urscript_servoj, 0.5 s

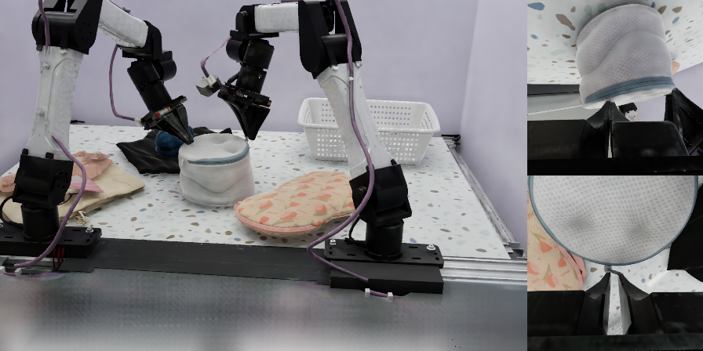R joints 36 127 119 -84 -21 -93, 324 -31 127, -24 28 -93, 78 62 -1, 13. L joints -17 112 86 -67 32 -57, 288 97 122, -20 -50 -84, 69 -68 24, 0. Camera -948 -181 547, 92 8 -37, 9 -100 1
servoj([0.6281, 2.2082, 2.0845, -1.4732, -0.3696, -1.6168]) # right
rq_move(216) # right
servoj([-0.2957, 1.9519, 1.4972, -1.1678, 0.5598, -0.9975]) # left
rq_move(255) # left

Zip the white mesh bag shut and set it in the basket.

servoj([0.6292, 2.1674, 2.0217, -1.4227, -0.3715, -1.5495]) # right
rq_move(231) # right
servoj([-0.2986, 1.9781, 1.4833, -1.1425, 0.5187, -0.9938]) # left
rq_move(254) # left
